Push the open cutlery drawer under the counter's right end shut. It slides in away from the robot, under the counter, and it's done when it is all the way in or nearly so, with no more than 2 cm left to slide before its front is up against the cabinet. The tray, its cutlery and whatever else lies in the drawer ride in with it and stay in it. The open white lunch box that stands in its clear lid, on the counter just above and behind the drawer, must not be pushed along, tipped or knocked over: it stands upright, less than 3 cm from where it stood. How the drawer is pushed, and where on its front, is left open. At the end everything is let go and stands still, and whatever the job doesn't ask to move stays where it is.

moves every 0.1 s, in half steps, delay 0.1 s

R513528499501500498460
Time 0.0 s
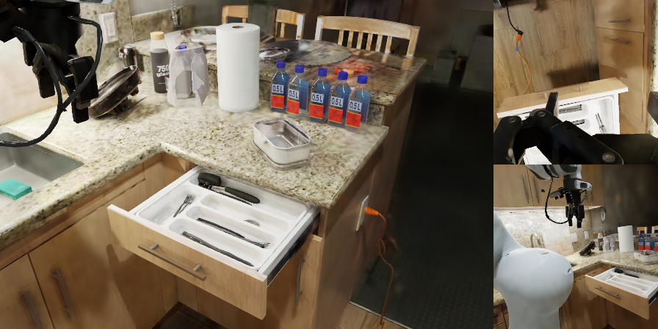C530 R430564398486598511425482564084e419507272

R526554499502498494460
R539578500505498493460
R548590499506498489460
R553594496507496488460
R556592493509496488460
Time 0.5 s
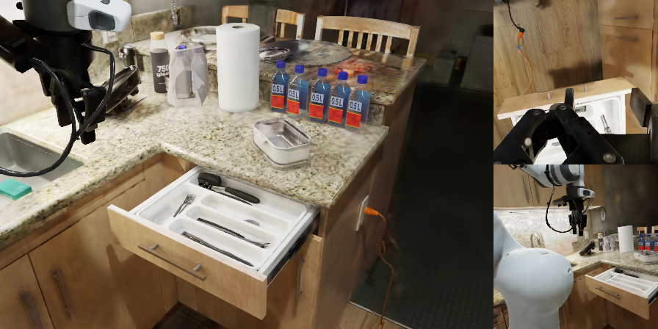C530 R434575398488599511425484564051e419507272

R559590492509496488460
R559590492509496488461
R557588492509496488470
R557588492509496486479
R557588492508496486487
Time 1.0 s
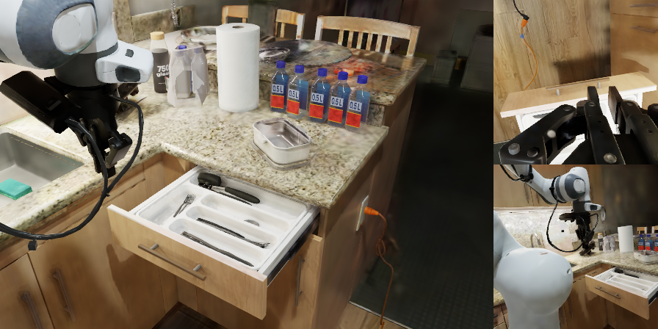C530 R442592398492599514423485562008e419507273

R558588494507496488500
R557590496507496488500
R557590496507496488500
R557590496507496488500
R555590497505496487500
